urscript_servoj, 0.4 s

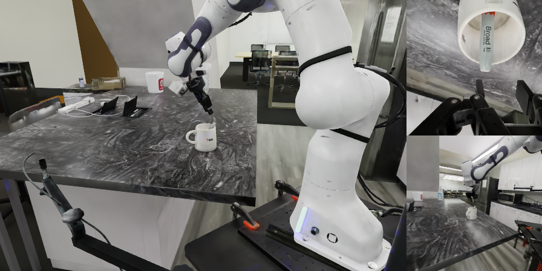R joints 2 32 -8 -96 -25 120 115, 641 -145 176, -12 -41 -90, 96 -29 0, 41. Camera -264 569 524, 74 -56 -38, -60 -80 0
servoj([0.0303, 0.5629, -0.1330, -1.6771, -0.4368, 2.1005, 2.0048])
rq_move(136)

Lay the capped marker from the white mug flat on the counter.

servoj([0.0185, 0.5850, -0.1400, -1.6800, -0.4134, 2.1019, 2.0520])
rq_move(137)
